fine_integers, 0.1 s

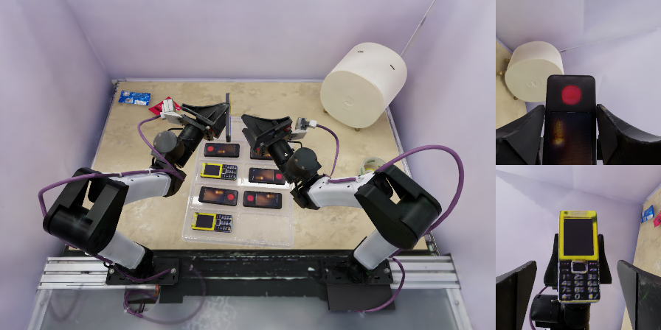R 344 6 260, 84 50 21, 25 0 -97, 87. L 386 73 268, 84 -50 20, -23 -1 97, 55. Camera -111 11 859, 48 -1 -88, 0 -100 1
34434,557,25976,-12828,6237,-9728,8720,38598,7323,26844,12950,6323,9680,5520

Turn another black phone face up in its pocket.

34436,555,25977,-12828,6238,-9729,8720,38661,7319,26824,13021,6299,9701,4162
